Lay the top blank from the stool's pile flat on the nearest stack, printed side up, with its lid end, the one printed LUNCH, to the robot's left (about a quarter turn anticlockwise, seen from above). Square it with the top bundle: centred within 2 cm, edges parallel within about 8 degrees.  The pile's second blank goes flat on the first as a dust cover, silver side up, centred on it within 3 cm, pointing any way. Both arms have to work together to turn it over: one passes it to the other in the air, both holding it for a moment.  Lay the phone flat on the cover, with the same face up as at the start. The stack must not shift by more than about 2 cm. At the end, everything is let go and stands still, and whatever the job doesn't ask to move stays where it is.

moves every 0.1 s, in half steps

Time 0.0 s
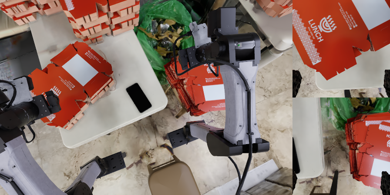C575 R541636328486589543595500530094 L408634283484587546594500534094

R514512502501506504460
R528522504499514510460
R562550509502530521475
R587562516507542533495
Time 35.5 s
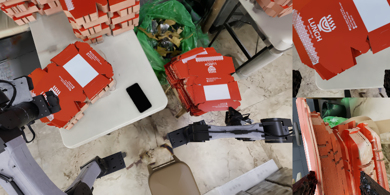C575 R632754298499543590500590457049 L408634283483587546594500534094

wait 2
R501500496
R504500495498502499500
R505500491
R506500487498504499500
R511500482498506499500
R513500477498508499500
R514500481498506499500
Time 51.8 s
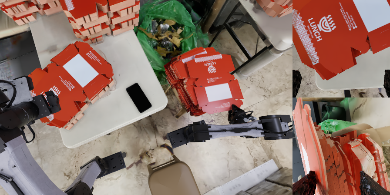C575 R638754302499544590498590456049 L408634283483587546594500534094

R508494500
R506496500
R506496500
R506496500
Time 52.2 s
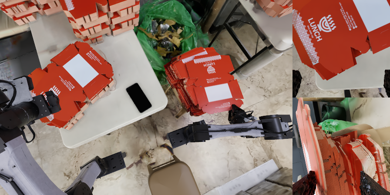C575 R638754302499544590499590456049 L408634283483587546594500534094

R506496500
R506498500
R504498499
R504498499
R504500499
R504498499
R504500499
R504498499
R504498499
R504500499
R507498496
R508498494501504498500
R511500484501506498500
R515500477501508498500
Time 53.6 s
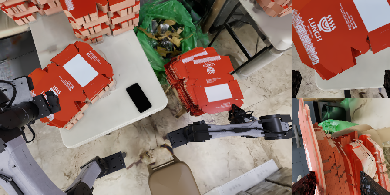C575 R639754301500544590499590456049 L408634283483587546594500534094

R514500471500510500500
R515500469500510500500
R512500478500508500500
R508500488
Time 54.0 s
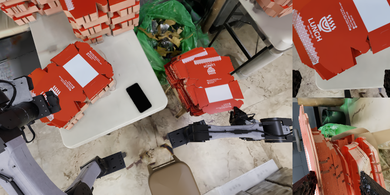C575 R640754298503544590497590456049 L408634283483587546594500534094

R506500493
R504500495
R504500495
R504500495
R504500495
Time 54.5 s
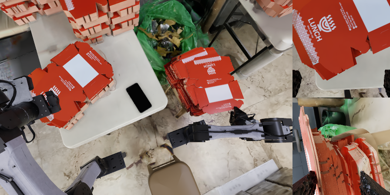C575 R641754298504544590497590456049 L408634283483587546594500534094

R501500496
hold
hold
hold
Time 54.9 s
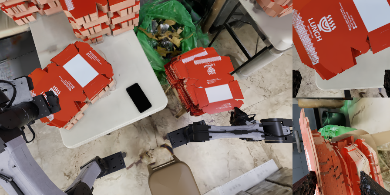C575 R641754297504544590497590456049 L408634283483587546594500534094

hold
R498502499
R498506499
R498506499
R498506499
R499506498
R501506496
R502504492499502502500
R505504489
R505504489500504500500
R505504489
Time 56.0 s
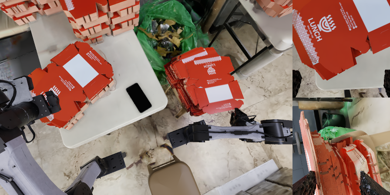C575 R642754296506544590496590456049 L408634283483587546594500534094

R505504489
R506504487500504500500
R505504491
R502504494
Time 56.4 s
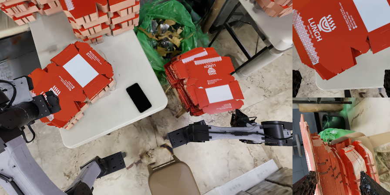C575 R643754294508544590495590456049 L408634283483587546594500534094

R500504500
R498504501
R498504501
R498504501
R498504501
R498504501
R498504501
R498504501
R498504501
R498504501
R498504501
R498504501
R498504501
R498504501
R498504501
R498504501
R498504501
R498504501
R498504499
R498504499
R498504499
R498504501
hold
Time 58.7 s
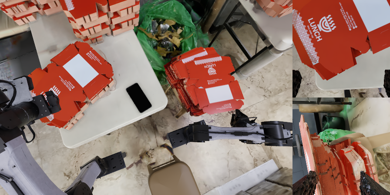C575 R643754294508544590495590456049 L408634283483587546594500534094

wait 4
R500490500
R500482500
R495482509500496500500
R492482521500494500500
R489484524500492500500
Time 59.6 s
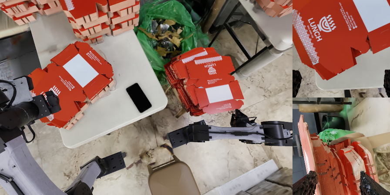C575 R643754294508544590495590456049 L408634283483587546594500534094

R488484530500490500500
R492490521500492500500
R495496511
R498500506
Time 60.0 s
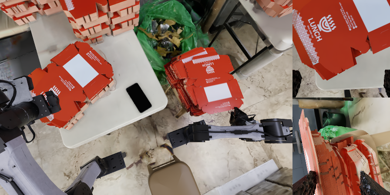C575 R641754297505543590497590457049 L408634283483587546594500534094

R499504504
R499504504
R497502503
R492500506
